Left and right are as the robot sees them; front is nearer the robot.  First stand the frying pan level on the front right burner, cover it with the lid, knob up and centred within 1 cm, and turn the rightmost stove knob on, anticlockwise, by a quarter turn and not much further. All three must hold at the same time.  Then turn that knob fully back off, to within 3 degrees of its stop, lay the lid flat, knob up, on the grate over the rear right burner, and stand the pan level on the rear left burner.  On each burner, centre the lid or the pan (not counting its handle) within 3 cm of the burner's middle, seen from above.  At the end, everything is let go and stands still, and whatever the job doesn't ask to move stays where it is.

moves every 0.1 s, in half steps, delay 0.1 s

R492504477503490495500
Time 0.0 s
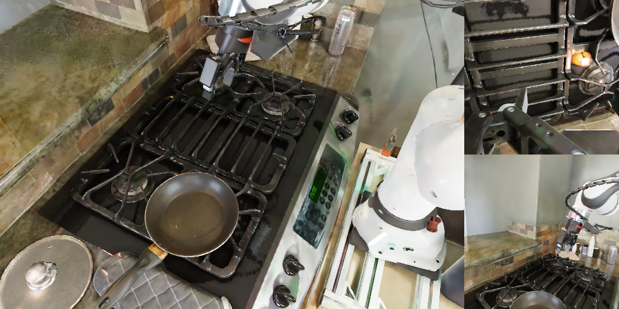C552 R490613381471595487453474416088e608518331

R483510455507478488500
R477514433509466482500
R470516421514460478500
R465514420515458476500
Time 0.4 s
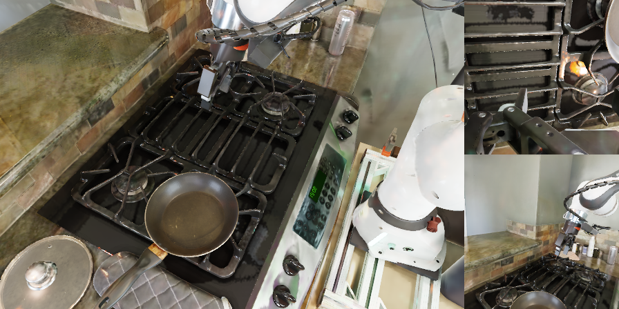C552 R488615374477596487460478411088e607518331

R463512424513456475500
R464512427513458475500
R463512428513458475500
R463512428514456474500
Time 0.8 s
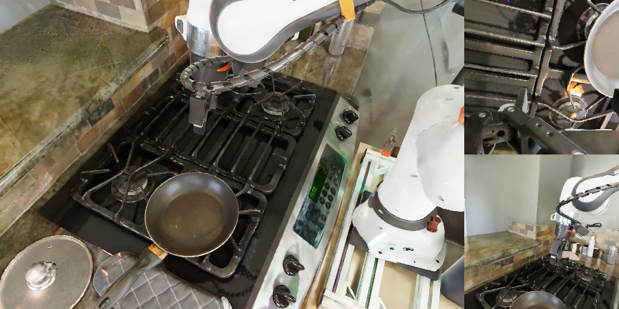C552 R484618360490599490478488403088e600517332

R462512427514456474500
R461512429514456474500
R459512428513456475500
R459512428513456475500
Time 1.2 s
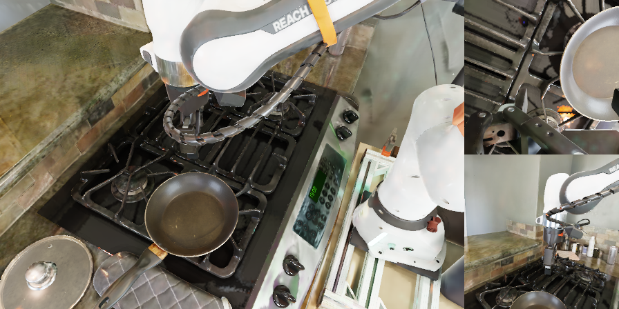C552 R480620348503600497498497400088e591517332

R459512428513456475500
R459510428514456474500
R457510427514456474500
R455510426514456474500
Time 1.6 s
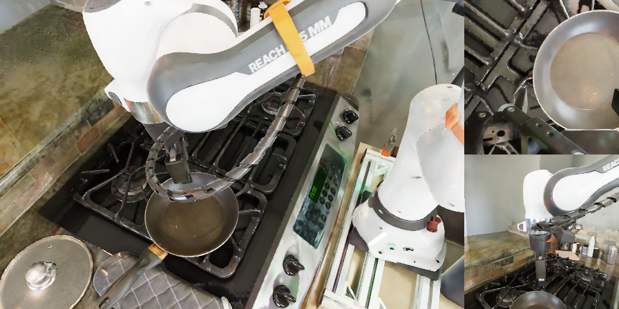C552 R476623336514599505519502402088e580519332

R455510426513456475500
R455510426513458475500
R454510428513458475500
R453510427516458474500
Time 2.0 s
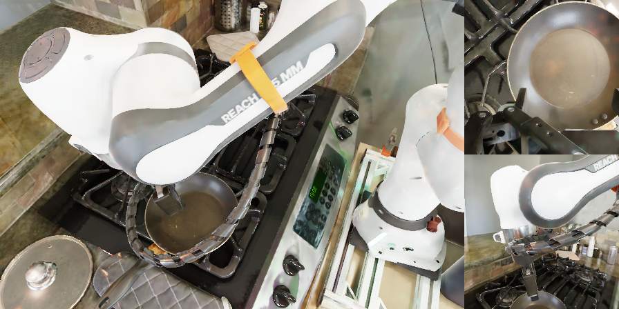C552 R471626323523596516540505409088e568522331

R452510425516456474500
R450510424514456474500
R450510424513458475500
R459504449509470482500
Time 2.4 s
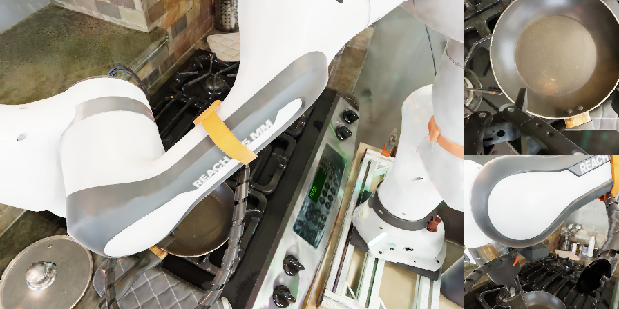C552 R467628311529591528560506420088e556528327

R461502454509474482500
R464500461508474484500
R465496459508474484500
R472496467507482488500
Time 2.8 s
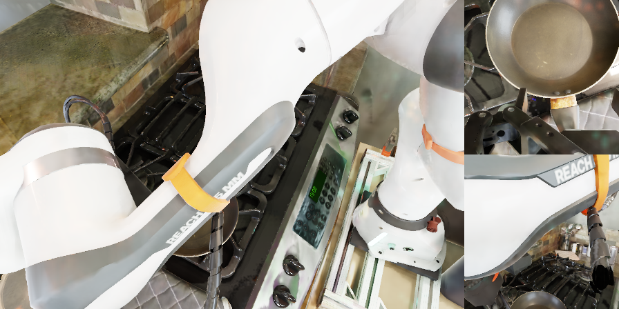C552 R463631303532587537571503430088e547534323

R475496471507484490500
R476494476506486492500
R477492479506486492500
R481492481505486491500
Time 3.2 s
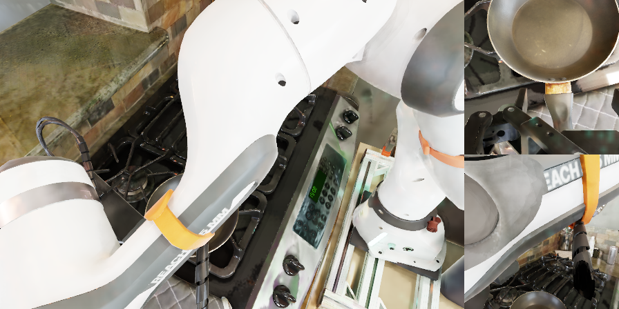C552 R461632299533585541577502436088e542539320

R483492482505488491500
R483492482504488493500
R482492483506490494500
R483492484506490494500
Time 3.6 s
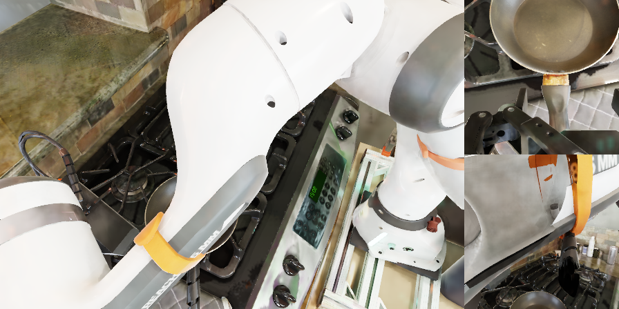C552 R460632296533583544580500440088e539542317

R487492491505492496500
R489492494504494497500
R491490500
R492486502
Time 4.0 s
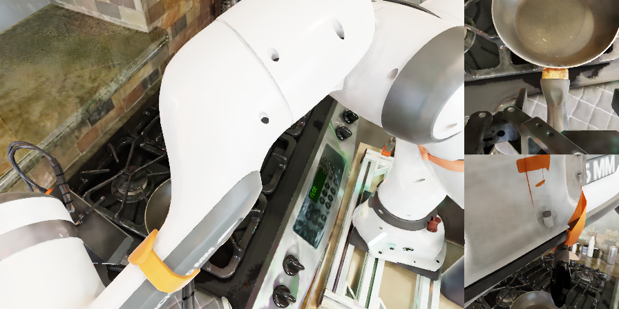C552 R459633294533582546582500442088e537544316

R492486502
R493486501
R494490499
R496496498
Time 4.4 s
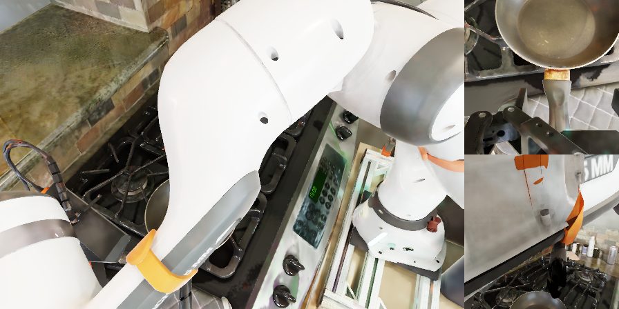C552 R458631294533582547582500443088e537545315

hold
hold
hold
hold
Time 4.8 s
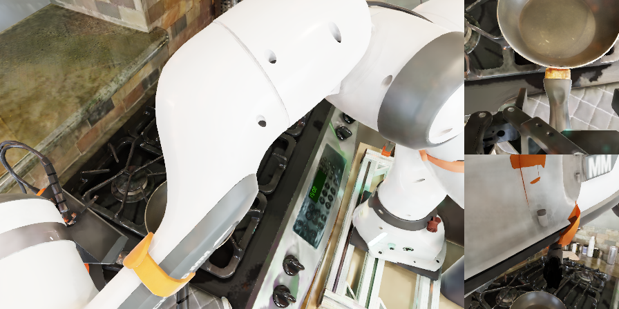C552 R458631294533582548582500443088e537546315

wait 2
R506514510500502500493
R510532519500502500493
R517552532500504500494
R520566540
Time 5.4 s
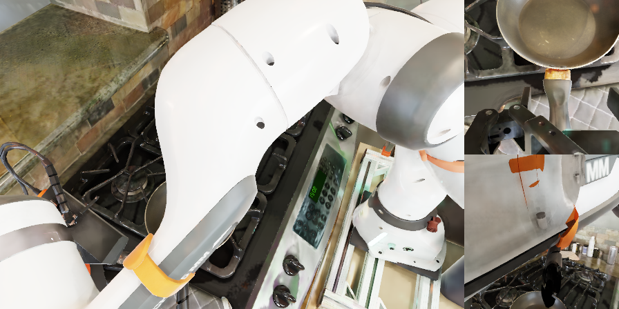C552 R458633295534581548582499443081e536546315

R516556534
R516552534498504504500
R518546530499504506500
R519542528499504506500
